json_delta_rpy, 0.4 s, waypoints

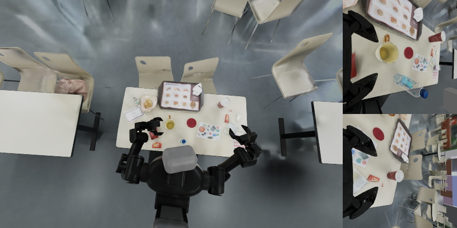R 369 -445 236, 74 30 -60, 38 -93 -1, 92. L 303 122 141, 11 -64 -76, -98 -18 1, 92. Camera 177 41 1452, 18 2 -98, 12 -99 0

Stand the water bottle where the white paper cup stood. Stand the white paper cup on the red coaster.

{"left": {"position": {"x": -23.9, "y": -34.7, "z": -15.7}, "rotation": {"roll": 4.5, "pitch": 0.5, "yaw": -10.1}}}
